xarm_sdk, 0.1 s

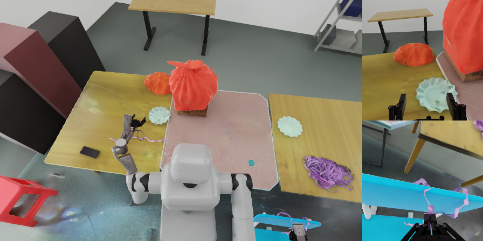R -190 -621 44, 61 -28 -74, -2 -94 34, 2. L 471 338 255, 93 -26 -25, -28 -96 -4, 70. Camera -189 19 1307, 51 3 -86, 1 -100 -2
right.set_servo_cartesian([-190.2, -621.3, 44.1, 155.2, -35.5, 13.6])
right.set_gripper_position(26)
left.set_servo_cartesian([471.0, 338.4, 254.6, -171.6, -75.3, -24.2])
left.set_gripper_position(850)

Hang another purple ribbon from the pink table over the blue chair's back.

right.set_servo_cartesian([-198.1, -618.6, 5.2, 161.0, -37.0, 7.1])
right.set_gripper_position(0)
